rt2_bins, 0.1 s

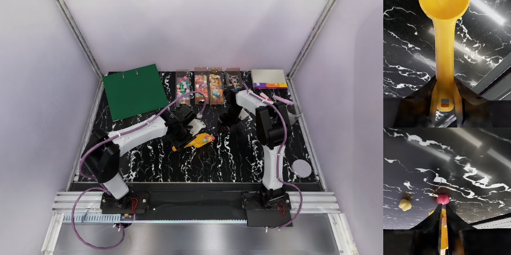R 334 -126 39, -13 17 -98, -83 -56 1, 5. L 221 67 106, 14 -24 -96, -85 -53 1, 22. Camera -178 6 956, 50 1 -86, 1 -100 -1

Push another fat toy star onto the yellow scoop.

0 128 129 126 128 128 128 239 128 128 127 128 128 128 255
